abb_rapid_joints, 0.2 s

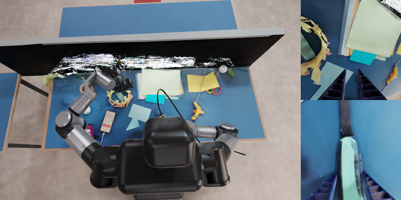R joints -30 -43 68 -132 -22 88 -37, 198 -90 17, 23 15 -96, 52 -85 0, 48. L joints -58 60 -43 -92 86 70 34, 453 145 178, 21 -40 -89, 25 -86 44, 24. Camera 47 25 1209, 29 0 -96, -4 -100 -1
T_ROB_R: MoveAbsJ [-30.5,-42.7,68.2,-132.4,-22.1,88.3,-36.7], vmax, fine, tool0;
T_ROB_R: g_MoveTo 47.6;
T_ROB_L: MoveAbsJ [-57.6,59.9,-42.5,-92.4,85.6,70.4,33.9], vmax, fine, tool0;
T_ROB_L: g_MoveTo 24.4;

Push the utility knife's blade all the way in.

T_ROB_R: g_MoveTo 2.7;
T_ROB_L: MoveAbsJ [-53.8,56.3,-40.2,-88.4,90.8,65.8,40.8], vmax, fine, tool0;
T_ROB_L: g_MoveTo 13.6;
